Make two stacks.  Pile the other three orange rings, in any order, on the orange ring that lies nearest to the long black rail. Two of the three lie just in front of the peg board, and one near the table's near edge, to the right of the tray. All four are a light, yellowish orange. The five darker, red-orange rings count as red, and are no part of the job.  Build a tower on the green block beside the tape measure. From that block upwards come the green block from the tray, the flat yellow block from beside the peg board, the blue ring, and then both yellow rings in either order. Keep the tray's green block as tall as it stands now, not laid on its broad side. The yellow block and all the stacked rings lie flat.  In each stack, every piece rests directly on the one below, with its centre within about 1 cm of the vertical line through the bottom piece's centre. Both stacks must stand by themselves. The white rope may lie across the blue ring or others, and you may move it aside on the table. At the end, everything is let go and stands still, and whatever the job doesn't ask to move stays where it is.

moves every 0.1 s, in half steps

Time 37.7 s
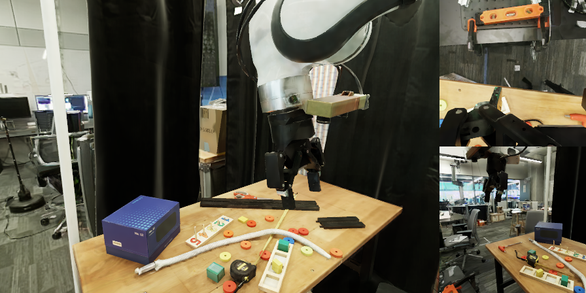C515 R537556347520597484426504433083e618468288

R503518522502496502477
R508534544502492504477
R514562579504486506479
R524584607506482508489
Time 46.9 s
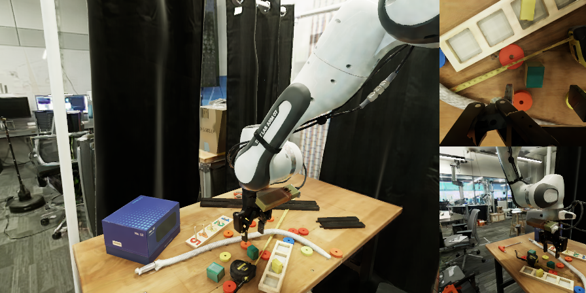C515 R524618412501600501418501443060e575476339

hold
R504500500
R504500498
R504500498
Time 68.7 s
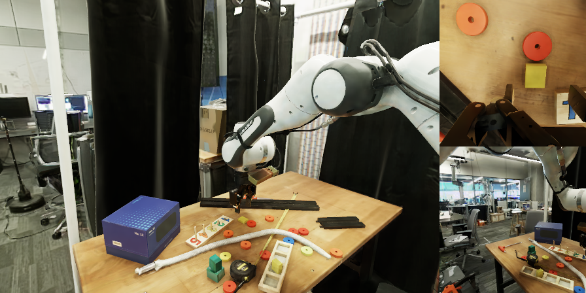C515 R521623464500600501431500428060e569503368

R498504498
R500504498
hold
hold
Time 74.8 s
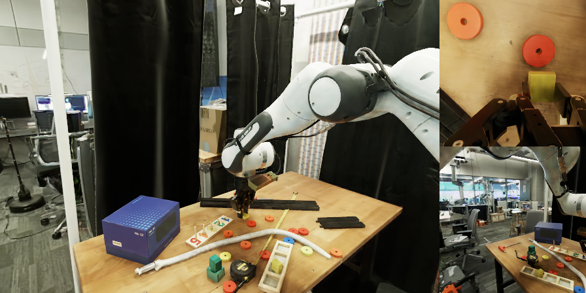C515 R521628464500600500430500428027e568505369

R477434447502508500490
R463424408500512498490
R455430367498516498490
R454440343498516496490
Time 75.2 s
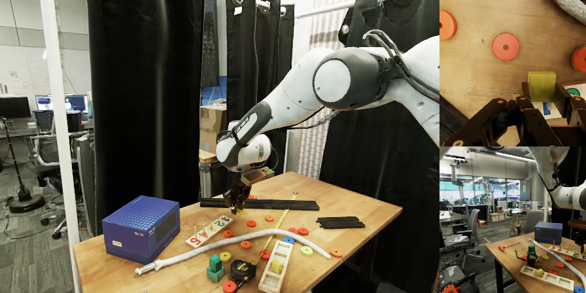C515 R515621457499600500427499432027e567499364

R461452336500516496490
R467458340502518498490
R470460344504518498490
R474460348504518498490
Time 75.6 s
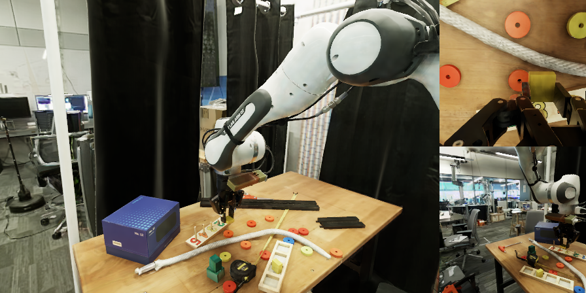C515 R505615434500600498421499438027e565489353

R472460350504518498490
R472460352504518500490
R470460356504518500490
R470460358504518500490
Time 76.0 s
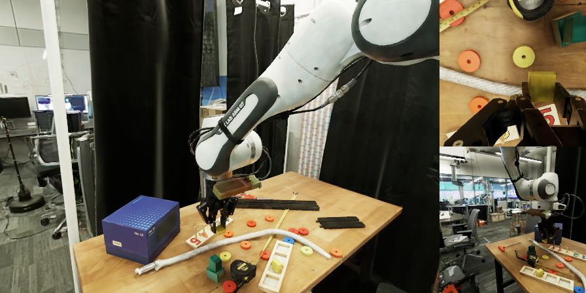C515 R496610410501600498416500446027e566481341

R477464379506514500490
R481470399506510502490
R497478438504506502490
R508486468504504502490
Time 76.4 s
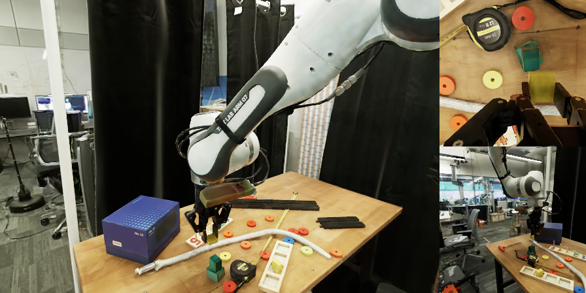C515 R491607396501600499413500450027e568477334

R515490491
R514494499
R512494499
R512494501
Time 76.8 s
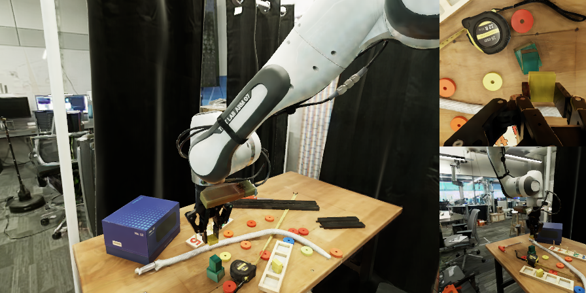C515 R491607395501600499413500451027e569476333

R512494501
R508494500
R506496500
hold
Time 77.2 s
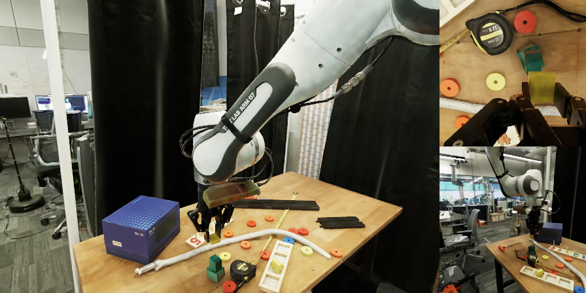C515 R493606395500600500413500451027e570475332

hold
hold
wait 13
R500524494
R505546490
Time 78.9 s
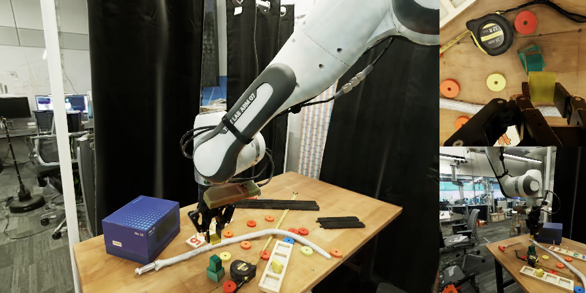C515 R493607395500600500413500451027e570475333

R505562488
R507572486
R503560488
R501544490
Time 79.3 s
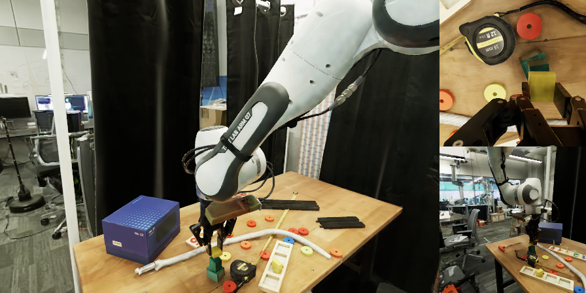C515 R494617394501600500413501451027e566478335

R498524492
R498508494
R498500494
R498496494
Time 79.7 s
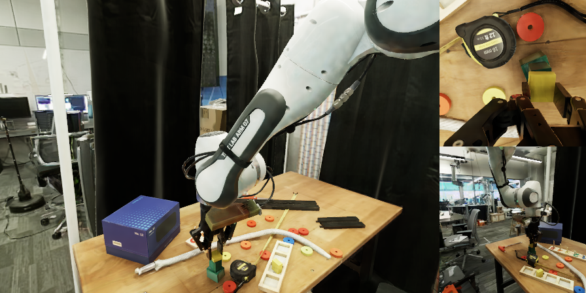C515 R494619394501600501413501451027e565479336

R498496494
R498496494
R498496494
R498496494
R500496494500500500534
R500494494500500500534
R502494496500500500534
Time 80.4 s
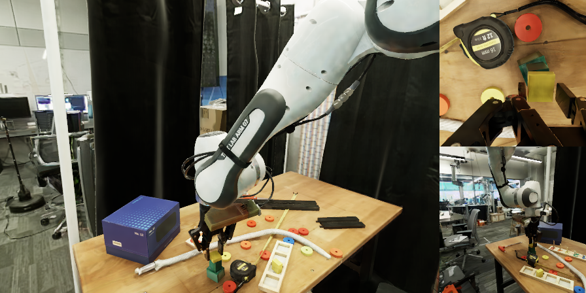C515 R494619394501600501413501451034e564479336

R502492496500500500525
R510468497500506500517
R518446495500510500509
R551440513498524500500
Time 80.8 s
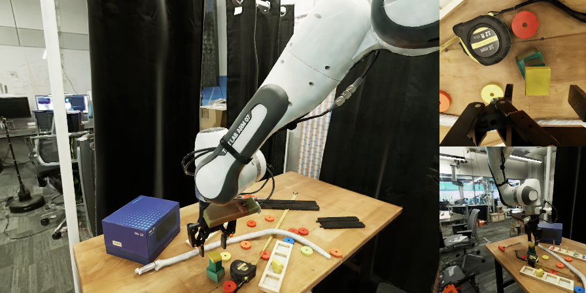C515 R493615394499600502411500454060e567478335

R584444531496536498500
R611468550496544496500
R623488559494548498500
R627506557494550498500
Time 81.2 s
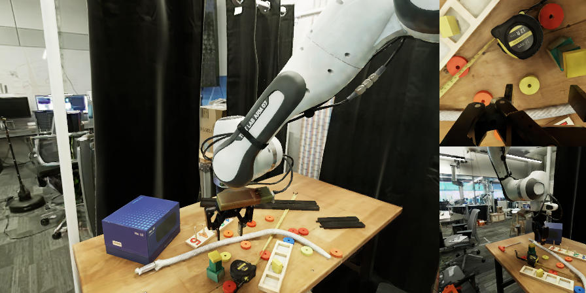C515 R507610403500600503404501474060e573474334

R623514553494552500500
R617518552496552500500
R611518552498552502500
R609518554498552504500
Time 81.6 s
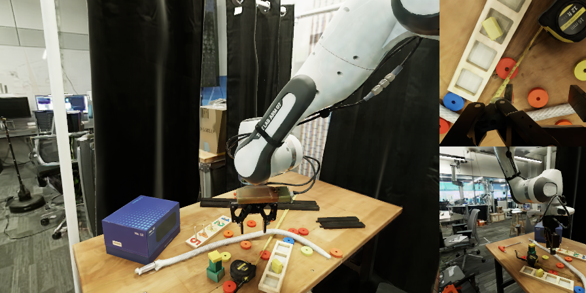C515 R523613411502600501400502496060e576474336

R609518556498552504500
R611518560498552504500
R611520562500552504500
R607530562500552502500
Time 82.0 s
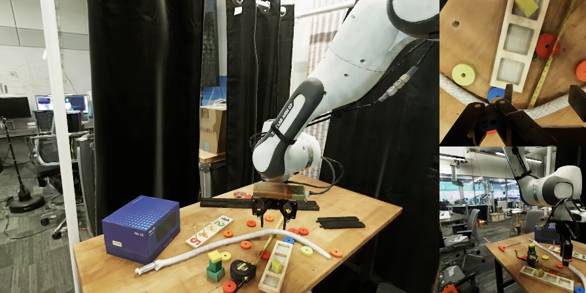C515 R541614420501600500403501523060e580474338

R605540562500552502500
R581552550500542502500
R560562541500532502500
R530550530498520500500
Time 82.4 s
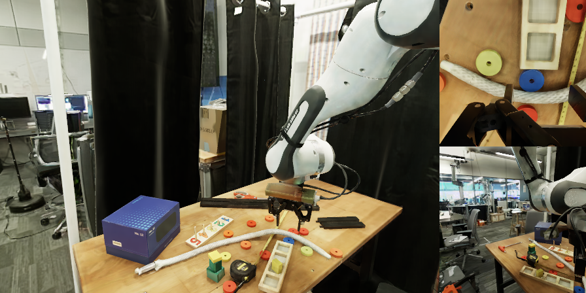C515 R556620427501600500411500545060e581476343

R511534521498512500500
R499518518500506500500
R495510518
R495506516
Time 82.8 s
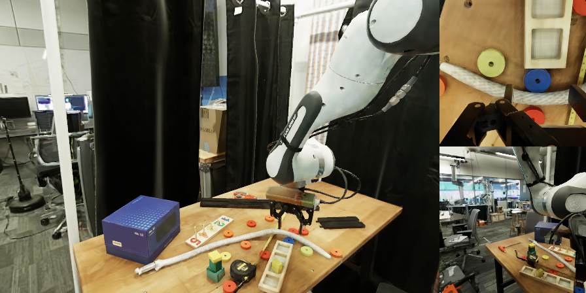C515 R557623427501600500412501547060e579477345

R495508516
R497508514
R499508510
R502506504
